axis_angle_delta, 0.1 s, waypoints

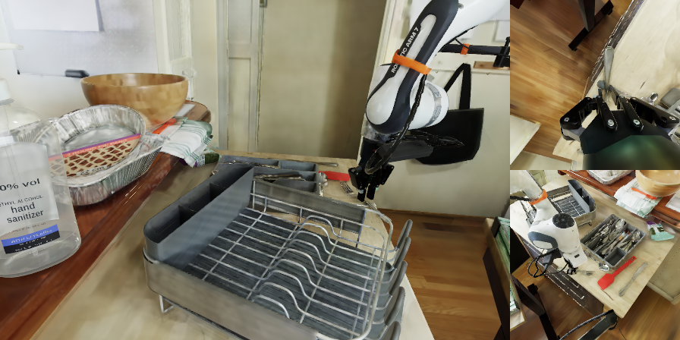R 391 -219 25, 0 1 -100, 68 73 1, 25. Camera 381 608 451, 35 -84 -43, -92 -40 3

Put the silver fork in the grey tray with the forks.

position: 0.6 -0.4 -0.9; rotation: -0.88 0.23 -0.41 0.6; gripper: 2.6
